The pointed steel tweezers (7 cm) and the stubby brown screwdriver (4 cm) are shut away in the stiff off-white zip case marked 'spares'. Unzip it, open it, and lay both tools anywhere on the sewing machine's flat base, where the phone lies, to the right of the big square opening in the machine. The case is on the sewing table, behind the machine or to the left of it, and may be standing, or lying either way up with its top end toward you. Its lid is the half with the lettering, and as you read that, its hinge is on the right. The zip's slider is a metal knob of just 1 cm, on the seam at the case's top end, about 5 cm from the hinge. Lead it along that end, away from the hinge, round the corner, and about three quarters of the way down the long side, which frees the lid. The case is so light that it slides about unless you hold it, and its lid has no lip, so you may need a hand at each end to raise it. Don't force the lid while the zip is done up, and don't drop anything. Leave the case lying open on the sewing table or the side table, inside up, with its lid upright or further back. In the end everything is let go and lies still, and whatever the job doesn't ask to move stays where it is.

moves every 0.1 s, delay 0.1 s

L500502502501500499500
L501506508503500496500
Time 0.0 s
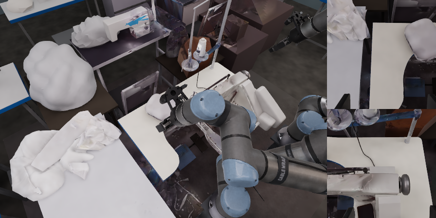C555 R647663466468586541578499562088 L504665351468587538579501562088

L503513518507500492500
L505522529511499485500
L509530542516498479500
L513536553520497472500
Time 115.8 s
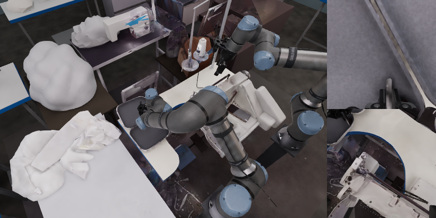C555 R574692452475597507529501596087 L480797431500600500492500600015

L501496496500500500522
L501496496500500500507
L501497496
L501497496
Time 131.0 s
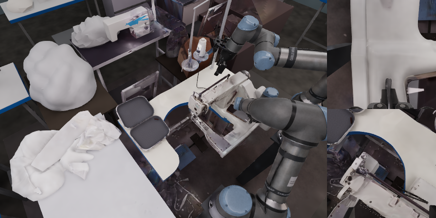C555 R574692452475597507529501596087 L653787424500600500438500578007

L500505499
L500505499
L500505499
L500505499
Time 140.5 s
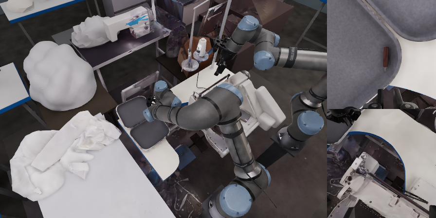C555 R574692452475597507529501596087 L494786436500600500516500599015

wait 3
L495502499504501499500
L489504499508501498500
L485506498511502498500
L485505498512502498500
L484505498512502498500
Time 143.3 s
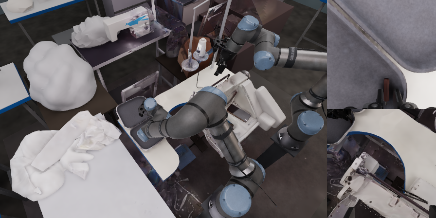C555 R574692452475597507529501596087 L484793436506595530519469593015

L501505500502500500500
L501505500
L501505500502500500500
L501505500
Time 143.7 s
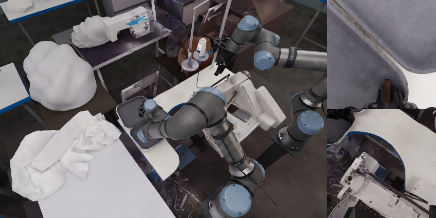C555 R574692452475597507529501596087 L484794436506595532519468593015

L501505501502500499500
L501504501
L501503500
L502502500
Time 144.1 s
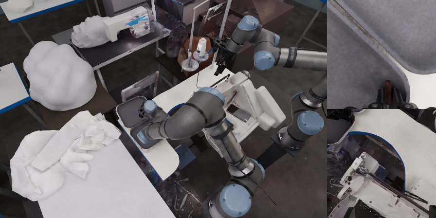C555 R574692452475597507529501596087 L484795437507594533519466592015

L502501500
L501501500
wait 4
L500501500
L500503501
L500504501
L500505501
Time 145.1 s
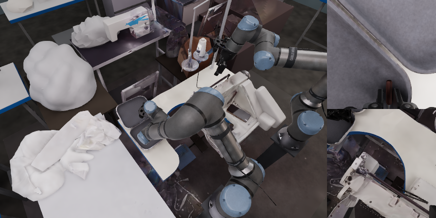C555 R574692452475597507529501596087 L485796436507594533519466592015

L500505502
L500504502
L500504502
L500503502
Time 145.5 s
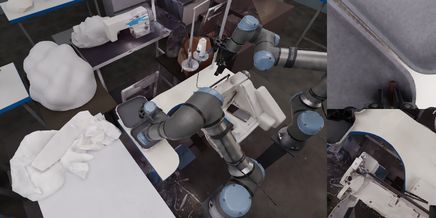C555 R574692452475597507529501596087 L485797437507594533519466592015

L500502501497500501500
L500502499493500502500
L500502498490500503500
L500503497487500503500
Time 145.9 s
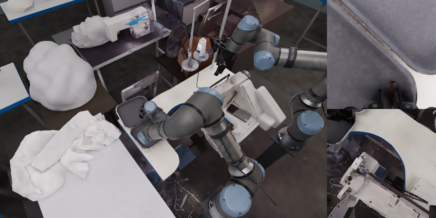C555 R574692452475597507529501596087 L485798437506595530519469593015

L499502497489500503500
L499502496488500503500
L499502496487500503500
L499502496486500503500
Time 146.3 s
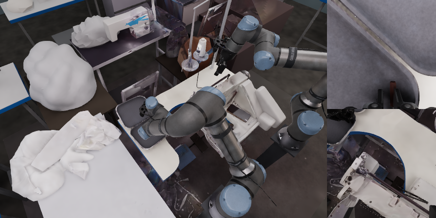C555 R574692452475597507529501596087 L484798436504598521520479596015

L500502495485500503500
L500502496487500502500
L500501497491500502485
L500501498494500501485
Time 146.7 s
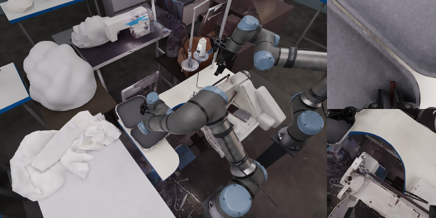C555 R574692452475597507529501596087 L484799435502600510520490598015

L500501499497500501485
hold
L501501499499500500492
hold
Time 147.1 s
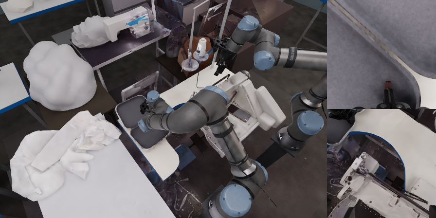C555 R574692452475597507529501596087 L484799435501600508520492598001

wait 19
L501496500
L501492499
L501490499496500501520
L500488499492500502520
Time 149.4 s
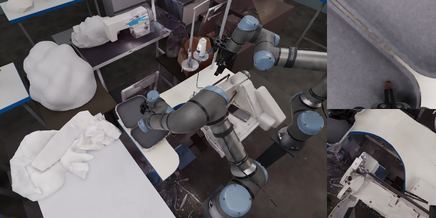C555 R574692452475597507529501596087 L484798434502600507520493598001

L500489500493500502520
L499491501494500502520
L499493501497500501513
L499495501
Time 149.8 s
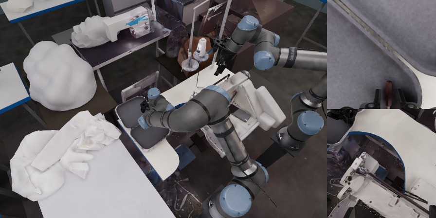C555 R574692452475597507529501596087 L484797434501600501520499598021

L499496502
L499497502
L499497502
L500497501
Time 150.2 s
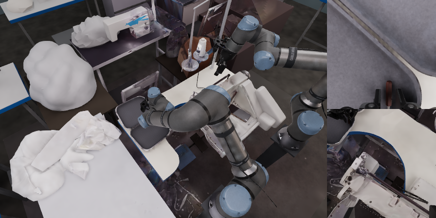C555 R574692452475597507529501596087 L484796434501600500520500598021

L500498501
hold
hold
hold
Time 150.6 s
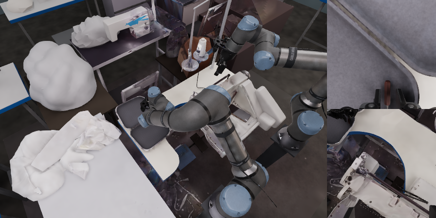C555 R574692452475597507529501596087 L484796434500600501520499598021

hold
L500502498
L500503497
L500504496
L500504496
L499504496
L499504497
L500505498
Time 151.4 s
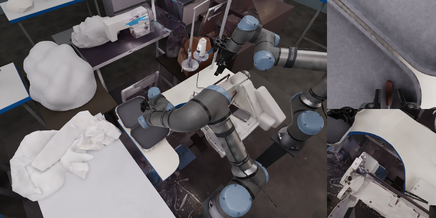C555 R574692452475597507529501596087 L484796434500600501520499598021

L500505498
L500506498
L500507498
L500507498
